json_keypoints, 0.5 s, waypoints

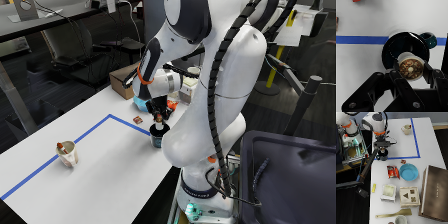R 292 224 148, 1 0 -100, -27 -96 0, 42. Camera -412 -4 797, 75 20 -63, 26 -97 0
{"arm": {"points": [290.2, 223.9, 267.7, 300.1, 253.8, 147.9, 283.4, 194.3, 147.6]}}

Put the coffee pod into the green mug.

{"arm": {"points": [292.8, 225.7, 195.8, 295.9, 235.1, 75.7, 290.1, 214.6, 75.9]}}
